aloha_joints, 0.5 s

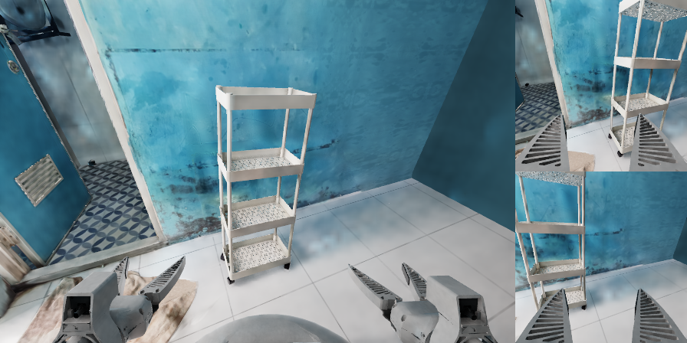R joints -128 3 8 -162 6 -17 6, 331 -255 535, 93 1 -38, 1 -100 -1, 118. L joints 127 -3 -9 -164 -5 16 -5, 345 265 564, 95 1 -32, 0 -100 -2, 119. Base. Camera 39 26 989, 85 -1 -52, -2 -100 -2
[2.213, -0.045, -0.159, -2.865, -0.095, 0.281, -0.084, 0.99, -2.234, 0.046, 0.146, -2.836, 0.109, -0.289, 0.102, 0.99, 0.000, 0.000, 0.000]

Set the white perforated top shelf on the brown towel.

[2.212, -0.045, -0.159, -2.865, -0.095, 0.281, -0.084, 0.99, -2.234, 0.046, 0.146, -2.836, 0.109, -0.289, 0.102, 0.99, 0.024, 0.009, -0.040]
